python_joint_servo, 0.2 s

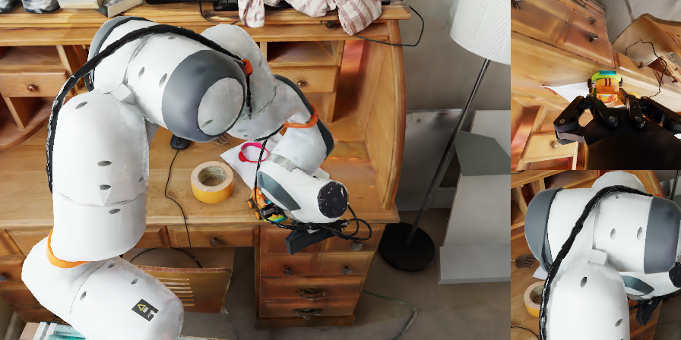R joints -26 19 -13 -139 87 140 -147, 433 -237 60, 55 31 -78, -50 87 0, 52. Camera -277 -248 957, 68 6 -73, 9 -100 0
arm.servo_j([-0.449, 0.335, -0.230, -2.432, 1.518, 2.439, -2.567])
arm.gripper.move(0.052)

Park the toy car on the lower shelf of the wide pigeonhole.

arm.servo_j([-0.447, 0.335, -0.231, -2.432, 1.518, 2.439, -2.567])
arm.gripper.move(0.012)
